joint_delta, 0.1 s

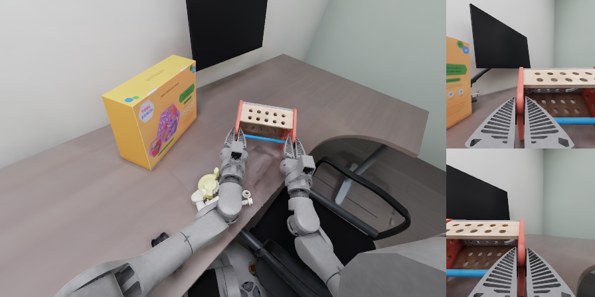R joints -82 -15 2 -98 13 29 -19, 506 -412 128, 95 -30 9, -30 -95 0, 15. L joints 41 0 61 -72 -7 -14 41, 575 -191 129, 95 -30 2, -30 -95 -1, 15. Base. Head -12 48. Camera 48 11 625, 65 -19 -74, -18 -98 9

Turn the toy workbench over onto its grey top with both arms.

R470487512408522405488485 L509516491405480602500485 B500500500 E500500
